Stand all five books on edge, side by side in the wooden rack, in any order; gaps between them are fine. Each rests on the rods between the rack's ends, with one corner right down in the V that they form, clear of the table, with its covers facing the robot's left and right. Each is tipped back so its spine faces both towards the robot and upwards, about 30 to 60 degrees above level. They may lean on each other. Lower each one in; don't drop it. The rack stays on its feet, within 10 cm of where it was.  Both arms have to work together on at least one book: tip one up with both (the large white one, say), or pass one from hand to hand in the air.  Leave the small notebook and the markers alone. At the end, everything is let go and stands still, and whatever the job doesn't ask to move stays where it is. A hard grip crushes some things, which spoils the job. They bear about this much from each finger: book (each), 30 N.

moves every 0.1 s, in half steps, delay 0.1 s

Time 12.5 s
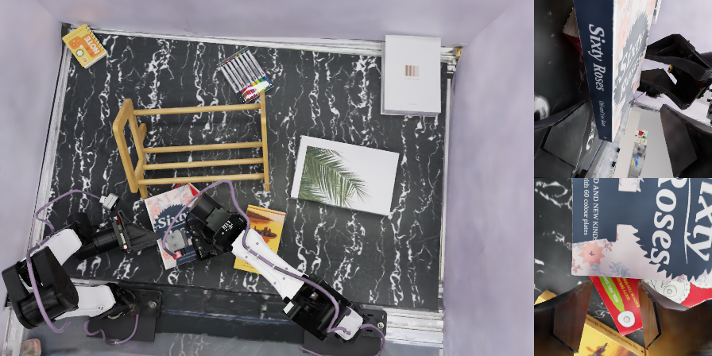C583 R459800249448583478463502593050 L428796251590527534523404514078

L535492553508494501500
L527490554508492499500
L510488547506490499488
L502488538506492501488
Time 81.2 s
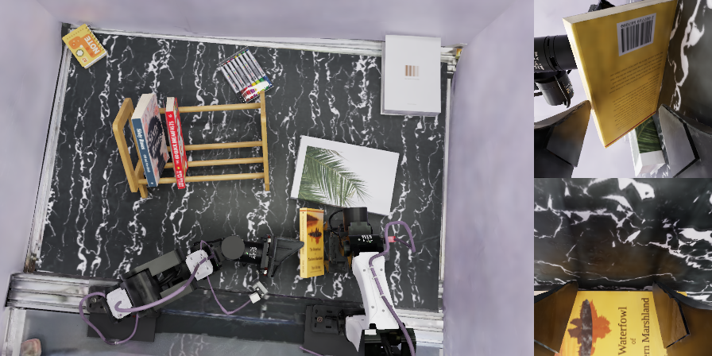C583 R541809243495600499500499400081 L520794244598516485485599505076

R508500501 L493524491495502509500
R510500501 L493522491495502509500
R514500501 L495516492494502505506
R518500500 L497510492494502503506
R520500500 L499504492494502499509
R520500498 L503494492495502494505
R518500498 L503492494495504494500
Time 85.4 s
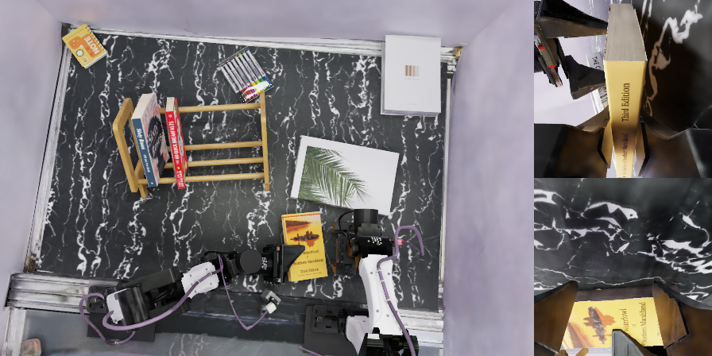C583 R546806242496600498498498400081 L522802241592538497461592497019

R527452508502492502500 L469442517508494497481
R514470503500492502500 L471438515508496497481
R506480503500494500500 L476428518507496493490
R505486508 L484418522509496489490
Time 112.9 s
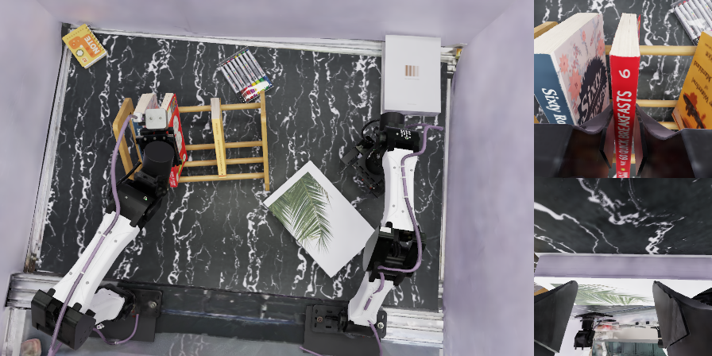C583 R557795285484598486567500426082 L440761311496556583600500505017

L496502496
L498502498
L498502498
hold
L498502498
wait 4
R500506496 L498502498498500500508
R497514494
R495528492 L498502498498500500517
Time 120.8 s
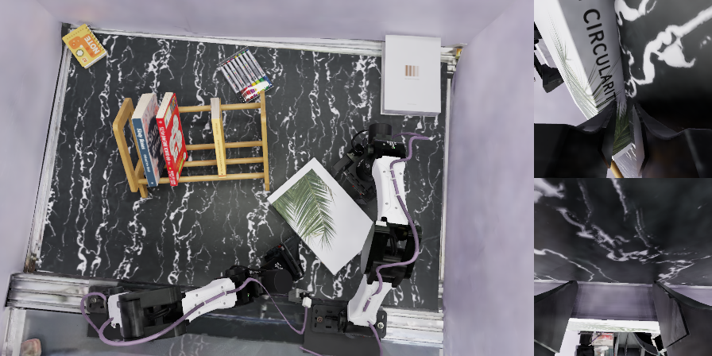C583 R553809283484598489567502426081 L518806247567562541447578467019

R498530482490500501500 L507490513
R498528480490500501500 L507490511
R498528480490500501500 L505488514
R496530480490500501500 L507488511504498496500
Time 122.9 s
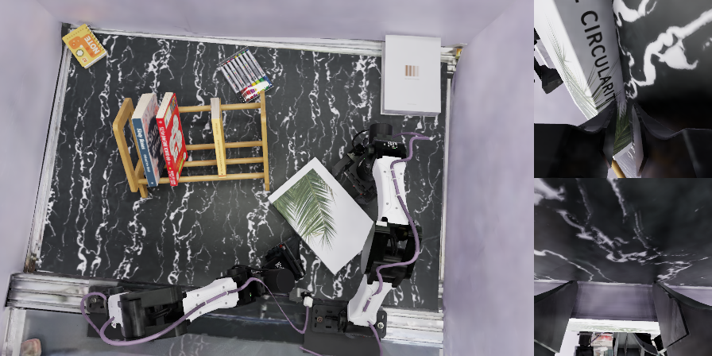C583 R554809283485598489567502426081 L519807248565563541445577468018

R494530478488502501500 L518486524515500472515
R490530477488502503500 L516484525519502466512
R488530477488502505500 L516482525521500462518
R482530476486498505500 L516482525523500462512
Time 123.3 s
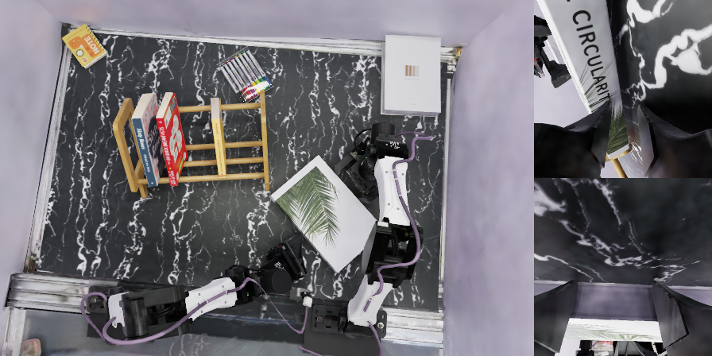C583 R556809284487599491566502425081 L520805249571555544452583472031

R479530472487498507500 L515480527521500464519
R475530468485496507500 L512480525521500464514
R471530465483496510500 L512478525519498466520
R462532461481496512500 L510480525517498468513
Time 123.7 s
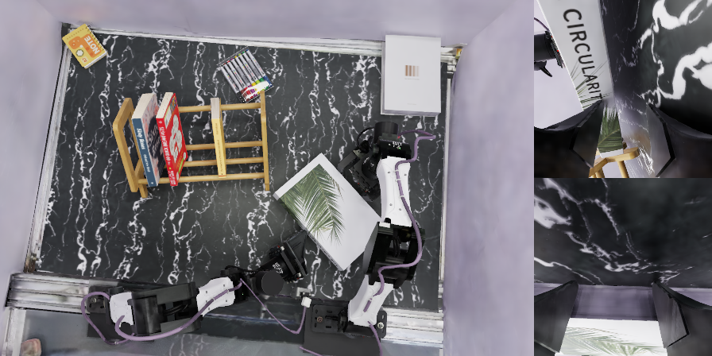C583 R559809286490599494566503425081 L523803250579538548467593482050

R453532454477496514500 L504480524514498475515
R451532450477496514500 L500482522512498481509
R451532452477496514500 L500482524511498487512
R451532452477496514500 L500486524509498489507
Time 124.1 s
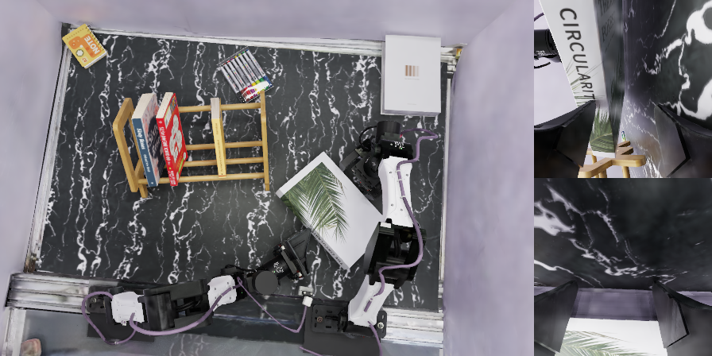C583 R560809287491599496566503425081 L526799252584523549481597488067

R453532452477496514500 L502488524507498491510
R453532452477498514500 L502488526507498493507
R453532452477498514500 L502488526507496493510
R451532452477498514500 L502490526505496493506
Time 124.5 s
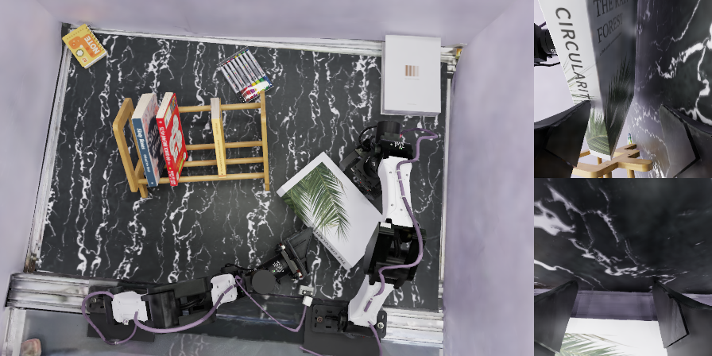C583 R560809287491599496566503425081 L527796253586516549486599492078

R453532452477498514500 L502492526506494495506
R453532452477498514500 L500496524504494498500
R453532452477498514500 L498498524502494500500
R451532452477498514500 L498502522500494502500
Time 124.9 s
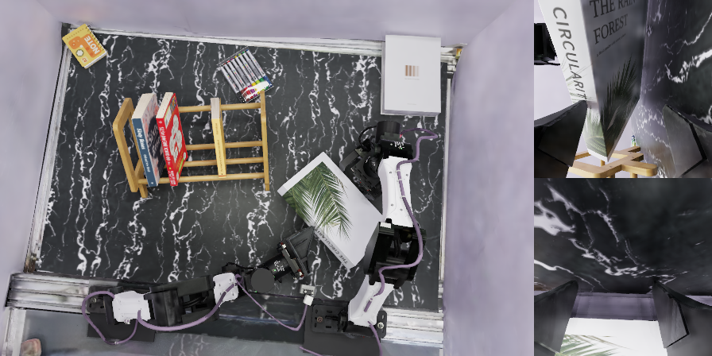C583 R560809287491599496566503425081 L528795253586511549490599494084

R451532452477498514500 L496504522500494504500
R451532452477498514500 L496504522500494504500
R453532452477498514500 L496504522500494504500
R453532452477498514500 L496504522500494504500
R451532452477498514500 L496504522500494504500
R451532452477498514500 L496504522500494504500
R453532452477498514500 L496504522500494504500
R453532452477498514500 L496504522500494504500
R451532452477498514500 L496504522500494504500
R451532452477498514500 L496504522500494504500
R453532452477498514500 L496504522500494504500
R453532452477498514500 L498502522500494504500
R451532452477498514500 L498500522500494504500
R453532452477498514500 L500496522500494504500
R453532452477498514500 L504492522500494504500
R458528458477498514500 L506488522500494502500
R464526463477498514500 L508482523500494502500
R478520476477498514500 L508480521500494500500
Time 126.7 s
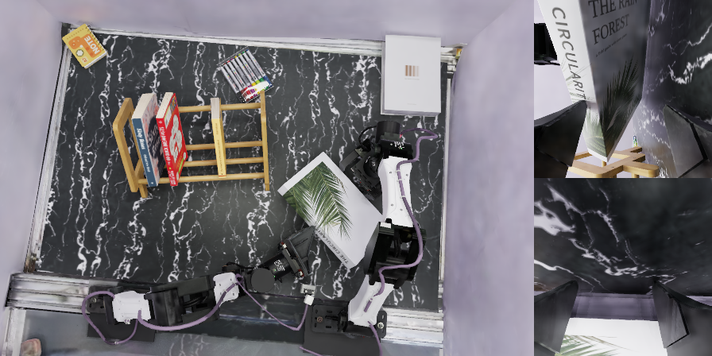C583 R560809287491599496566503425081 L528794254586510549491599495085

R489516487477498514500 L508480521500496500500
R495512494477498514500 L506482520502496500500
R502508500483500514500 L503480516502496500505
R504504504489500511500 L503476512504496498505
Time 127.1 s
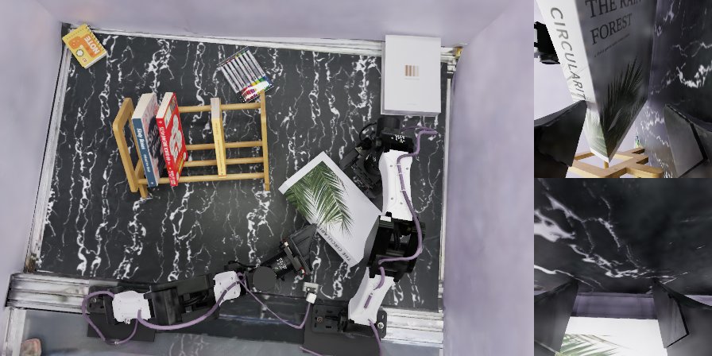C583 R560810288488599489567500426081 L529793255586509550492600495086

R509502505493500507500 L503468510503496494500
R513500509494500505500 L503460510505496489500
R513500509 L503458508505496489500
R513500507 L503450508507496485500
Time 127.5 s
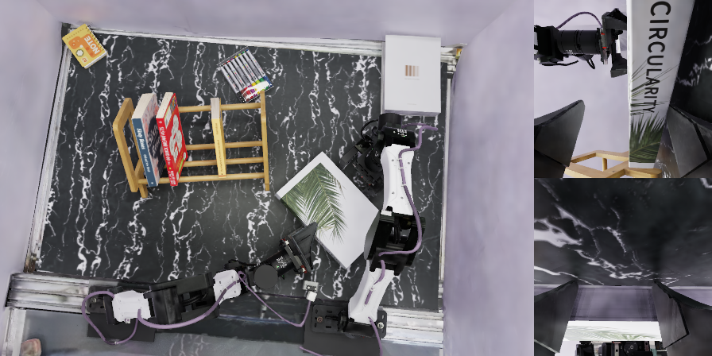C583 R560810289485598486568500427081 L529794256586512550489599495090

R512500503 L505444508508496483500
R512500503 L505442508508496483500
R512500501 L505440508510496481500
R512500501 L505438506510496481500
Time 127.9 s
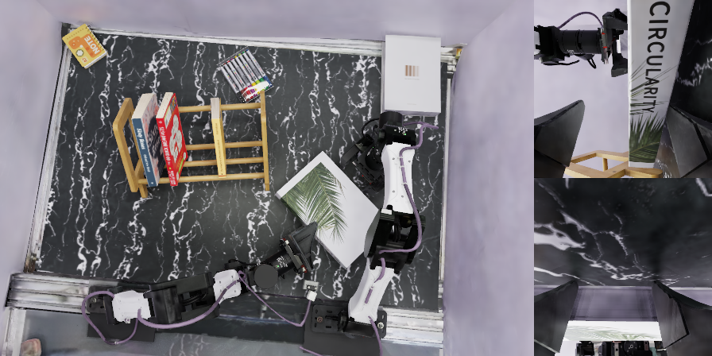C583 R560810289484598485568500427081 L529794256586511550490599495090

R510500501 L505440506510496481500
R506500499 L505440506508496481500
L505440506508496479500
L503442506506496481500
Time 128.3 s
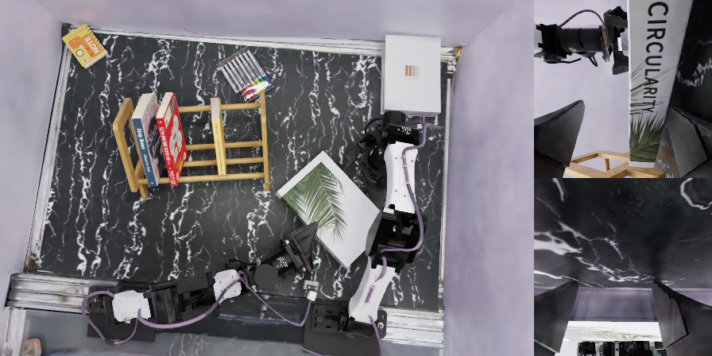C583 R561810290484598485567500426081 L530793256586511550489599496090

L503442506508496481500
L503442506508496481500
L503444506506496481500
L500454504504496484500
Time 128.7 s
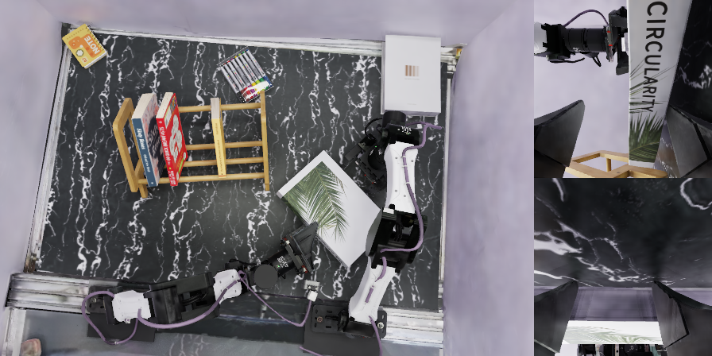C583 R561810290484598485567500426081 L530791256586508550492600498090

L498466504503496490500
L498476502501498494500
L498484502
L500486500
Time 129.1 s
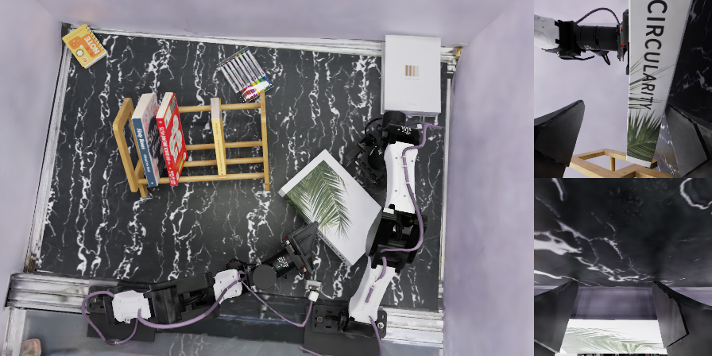C583 R561810290484598485567500426081 L531788257586503551497600499090

L500488500
L500488500
L500494500
hold
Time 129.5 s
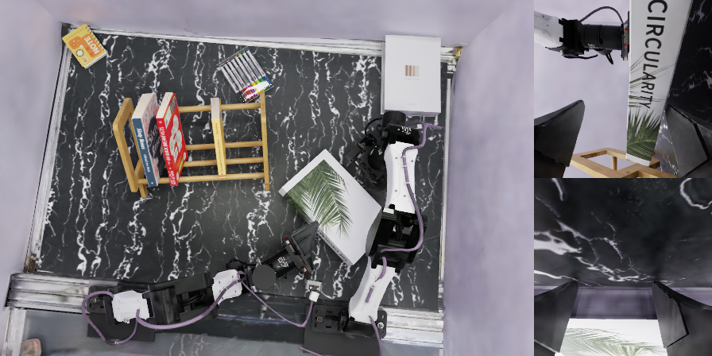C583 R561810290484598485567500426081 L530786257586502551498600499090

L500506500
L500508500
L500508500
L500508500
L500508500
L500508500
L500508500
L498506500
L505510506497496506500
L513512511493492511500
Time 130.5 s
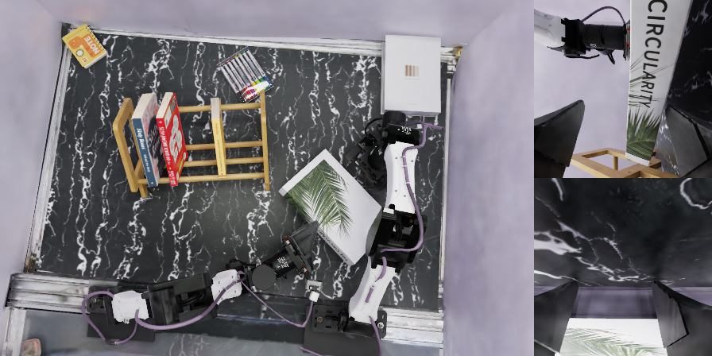C583 R561810290484598485567500426081 L531786257586502551498600499090

R498500496 L531516525484482522500
R496500496 L544518538477474530500
R495500494 L546526542471470535496
R495500492 L538536539468470539500
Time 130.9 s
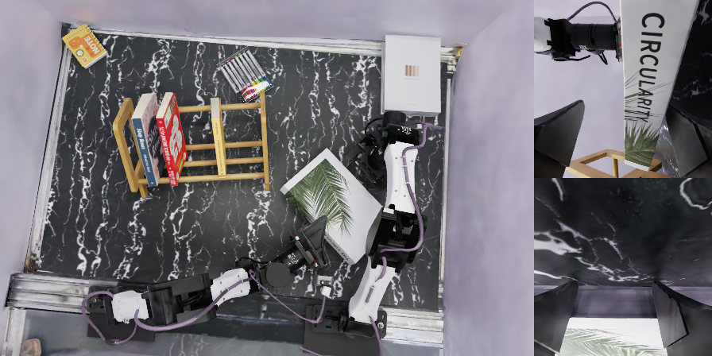C583 R561810290484598485567500426081 L536786261581511557490599494089

R495500492 L516554525473476535483
R495500492 L501570514477482530485
R497500492 L486582503484488524474
R497498492 L484584498488492519483
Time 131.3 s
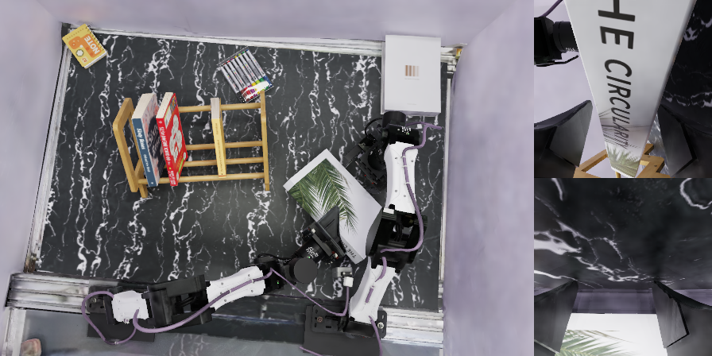C583 R561810289484598485567500426081 L542784265573525563481597484070

R506488495 L485578495491494513469
R512478501 L487574495493494509480
R525460506 L487564491495496507462
R531440509 L487550491496496504466
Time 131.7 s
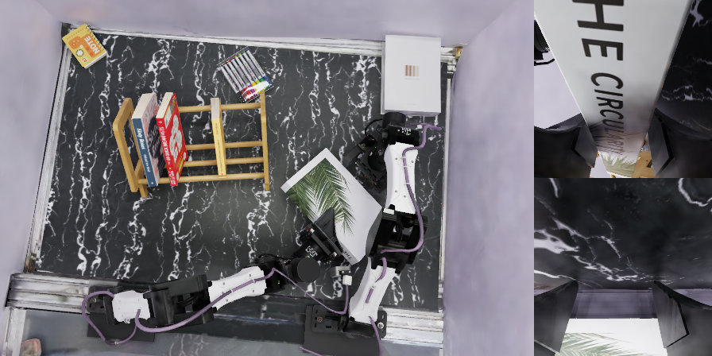C583 R561809289484597485567499426081 L540790265571531564476595480043

R537436513 L476526480496496502461
R537446511 L465512469496498502461
R526470502 L450492457496498500461
R516488497 L447458449
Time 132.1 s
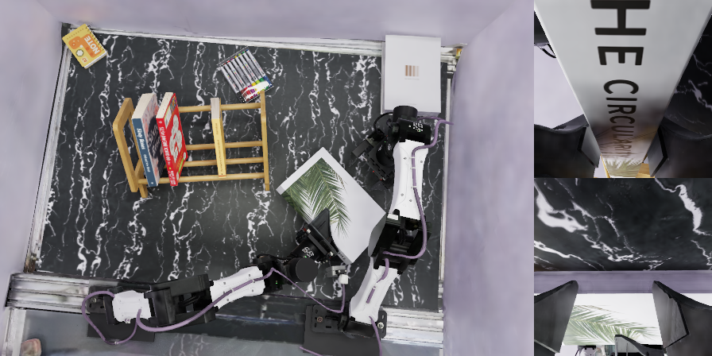C583 R565800291484598487567501426081 L537793264569534564474594479040

R510496499 L455452448
R510496503 L468458459499498494490
R511496507 L478482476
R511498507 L481508486
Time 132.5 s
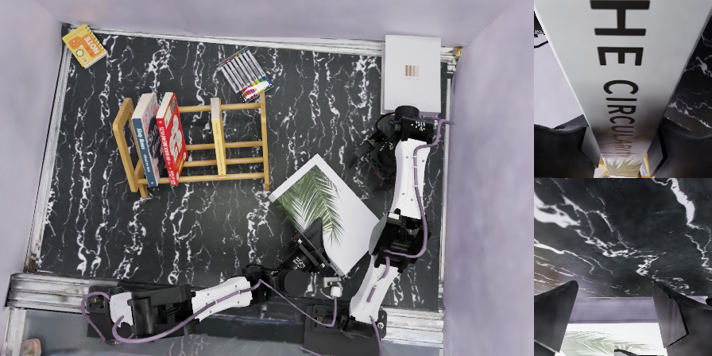C583 R566800290483597484567499426081 L532784258570531564476595480040

R508498503 L485520489496496502490
R506500501 L487520489
L489518489
L489516489
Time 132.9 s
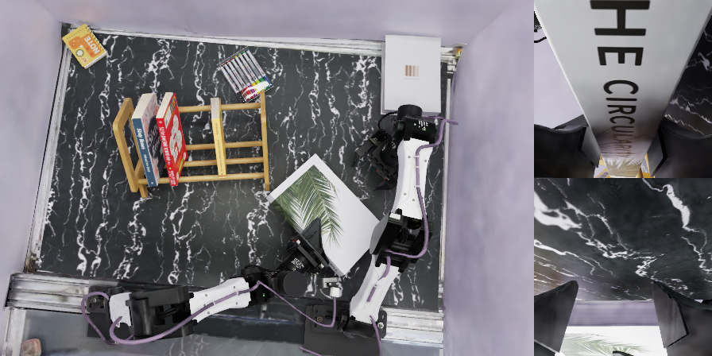C583 R567799291483597485567500426081 L531784258570531565476595480040

L491514489
L495506492
hold
hold
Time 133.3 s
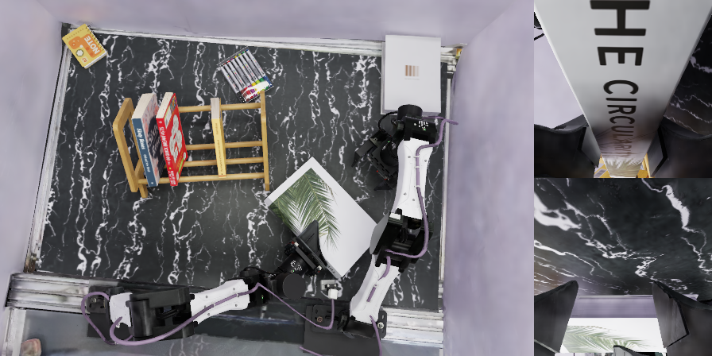C583 R567799291484597485567500426081 L530786257569533565475594479040

hold
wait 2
R507500505508490497500 L499486508502502504490
R513498511514480495500 L499474514505502508490
R528494521529454487495 L497444532512506517490
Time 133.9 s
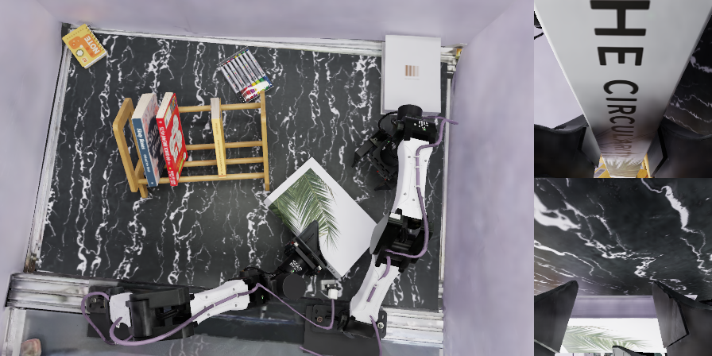C583 R567800291484598485568500427081 L529786257569533565475594478040

R541490532542432482495 L498418544518510524490
R552482543553410471486 L494390563523514530490
R558464561563396464489 L493368571525518534490
R561452577566386456482 L484364568526520538490
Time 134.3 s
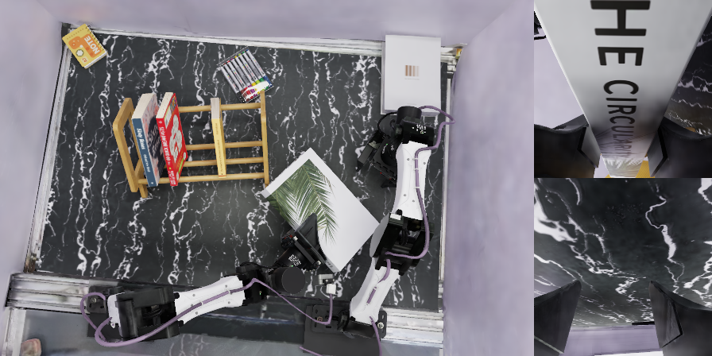C583 R573803291492599492586503450071 L527776263567536566466593484040

R562452587566382450488 L476370563524524542490
R559456591559378446481 L463382554522524544490
R555458593557378442488 L452392549518524546490
R556452599557380440482 L442396542516522543490
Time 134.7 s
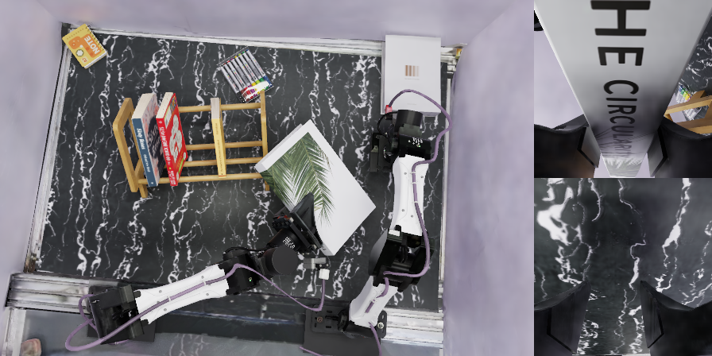C583 R581801298507598516600493501050 L521754273565537566453588496040

R556444601557382440489 L433396536512522541490
R554434605558384438484 L422400529507520535490
R550428608560384438490 L414404524503516532490
R550428602561390440491 L405412513496512522490
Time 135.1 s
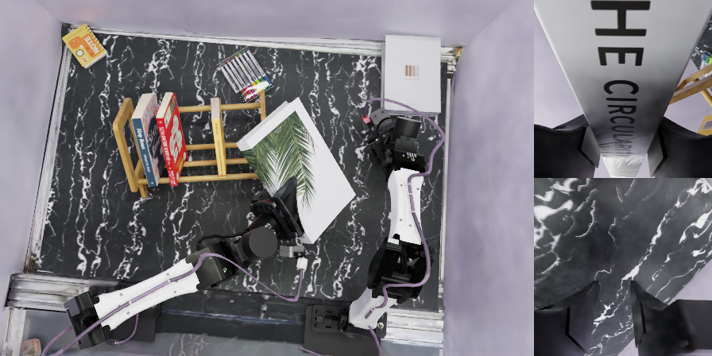C583 R587801306513592538580468550031 L509736280563543565441581504040

R545426598563392442500 L400418503490506517490
R535422593561400444500 L399426489480498504490
R522420586561404444500 L400428481473490492490
R509416577557418448500 L415436468466482475490
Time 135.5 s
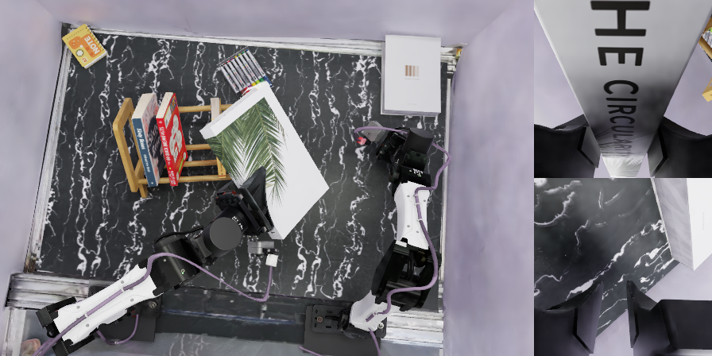C583 R595802314508581558541445572025 L492720282560546565439579500040

R500416566554428455500 L428440459458474462490
R495418555545448466500 L453444448455470448490
R492422545538462476500 L470442443454468440490
R489430533531474485500 L488440435456468434490
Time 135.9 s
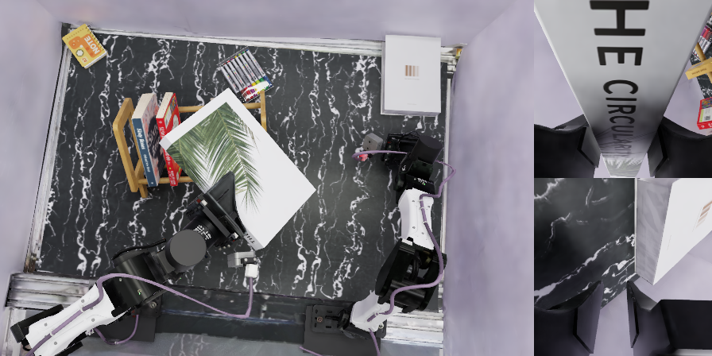C583 R597799319501571570509430571025 L480708276561544566457588480040

R488440525525482492500 L495432430459468430490
R490446517524488494500 L497426430461468425490
R491448515522492496500 L495422430461470423490
R491450513520494498500 L492418432460470421490
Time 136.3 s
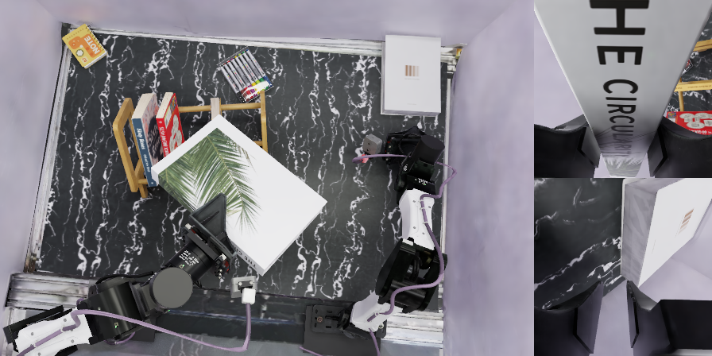C583 R597797321499568573501427568025 L480697263566535567491592461040

R493450515518494498500 L490418435458472420490
R497454514516496498500 L487428445456470422490
R499472508510498499500 L488442455453468424490
R500496502 L496470478463474447490
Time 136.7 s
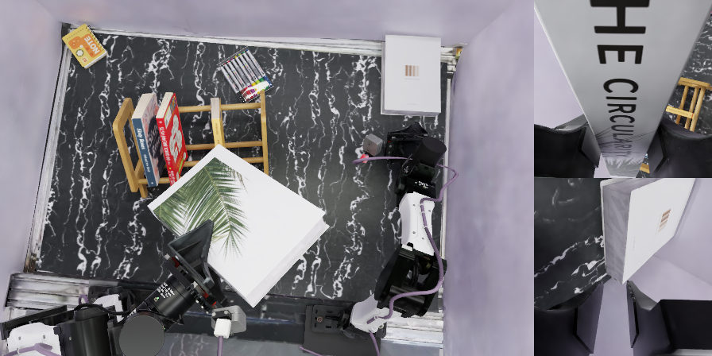C583 R596790323498562578499422562025 L478683251570520569531579446040

R500512498 L508496495475482470490
R500514496 L521518506485488493490
R502512496 L527522508492494503490
R502512496 L531522505495498507490
